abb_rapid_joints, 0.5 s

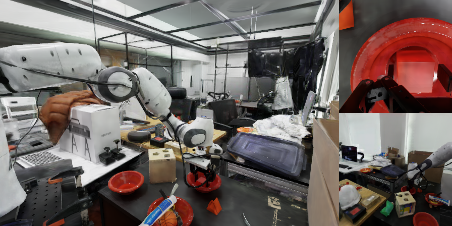R joints -1 80 -4 -58 6 138 -20, 730 -44 34, -1 0 -100, -22 97 0, 65. Camera 173 -567 551, 56 81 -20, 82 -57 -1
MoveAbsJ [-1.2,79.9,-4.0,-57.6,5.7,138.1,-20.0], vmax, fine, tool0;
g_MoveTo 64.6;

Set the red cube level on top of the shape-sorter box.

MoveAbsJ [-1.1,79.8,-4.2,-57.8,5.6,138.3,-19.5], vmax, fine, tool0;
g_MoveTo 64.7;
